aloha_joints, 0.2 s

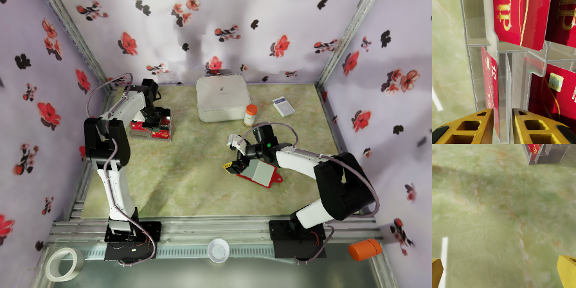R joints 25 88 40 1 -44 -37, 272 -52 96, 15 83 -53, 98 -19 -1, 92. L joints -8 121 99 -61 1 -89, 431 253 74, 12 -2 -99, 98 -13 12, 14. Camera -113 -2 851, 50 -1 -86, -1 -100 0
[-0.132, 2.104, 1.730, -1.068, 0.011, -1.549, 0.15, 0.439, 1.544, 0.701, 0.020, -0.763, -0.638, 0.99]

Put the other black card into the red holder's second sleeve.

[-0.132, 2.106, 1.733, -1.069, 0.010, -1.557, 0.09, 0.439, 1.544, 0.701, 0.020, -0.763, -0.638, 1.00]
